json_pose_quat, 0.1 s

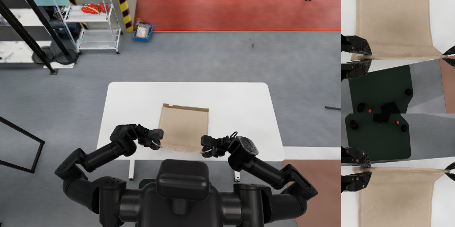R 296 -143 114, 6 42 -91, 99 -10 3, 9. L 326 118 118, -3 -42 -91, -99 12 -3, 9. Camera -16 21 1228, 45 3 -89, 4 -100 -1
{"right": {"position": [0.296, -0.143, 0.114], "rotation": [0.136, -0.722, -0.658, -0.168], "gripper": 0.009}, "left": {"position": [0.326, 0.118, 0.118], "rotation": [0.154, 0.646, -0.732, 0.154], "gripper": 0.009}}

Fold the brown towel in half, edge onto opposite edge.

{"right": {"position": [0.326, -0.148, 0.151], "rotation": [0.108, -0.715, -0.662, -0.195], "gripper": 0.000}, "left": {"position": [0.356, 0.117, 0.155], "rotation": [0.126, 0.643, -0.733, 0.181], "gripper": 0.000}}
